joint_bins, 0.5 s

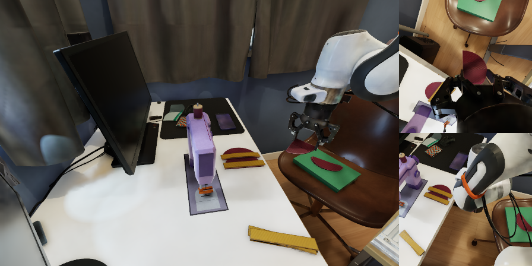R joints -20 3 38 -160 -7 163 -80, 357 128 77, 0 1 -100, -96 -27 0, 69. Camera 98 691 460, 74 -39 -55, -48 -88 -2

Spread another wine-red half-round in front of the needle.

149 140 137 145 107 119 120 169
